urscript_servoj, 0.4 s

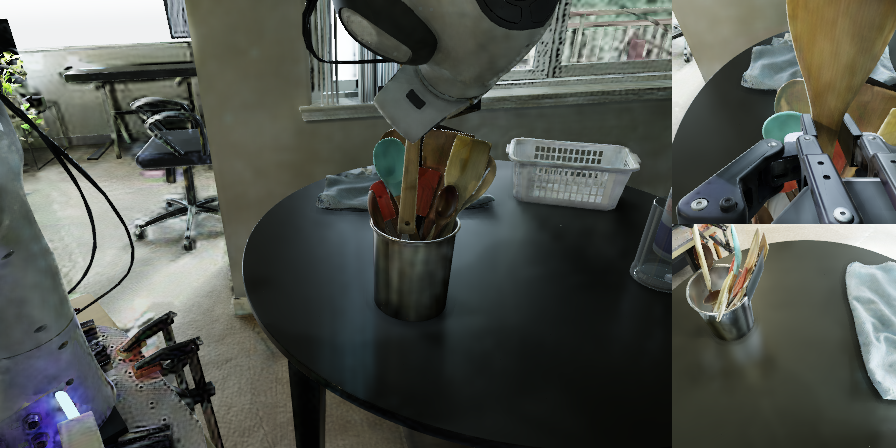R joints -12 -2 -27 -129 66 107 62, 521 -155 331, 55 67 -49, 75 -66 -6, 22. Camera -6 -571 497, 59 67 -45, 74 -67 -3
servoj([-0.2125, -0.0360, -0.4751, -2.2503, 1.1503, 1.8635, 1.0800])
rq_move(191)

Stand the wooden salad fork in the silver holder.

servoj([-0.2257, 0.0821, -0.4908, -2.2813, 1.2183, 1.8702, 0.9157])
rq_move(254)
